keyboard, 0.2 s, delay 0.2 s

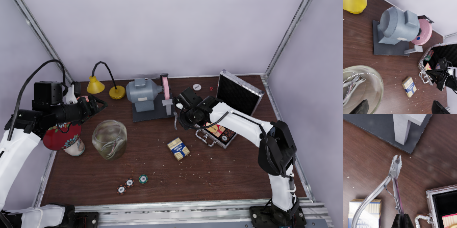R 48 765 475, -24 90 36, 79 -3 61, 7. L -282 593 425, 49 64 59, 78 -63 4, 76. Camera 882, -2 83 56, 100 2 0

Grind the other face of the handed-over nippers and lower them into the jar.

R> d5 f6 s4 k1 l1 x7
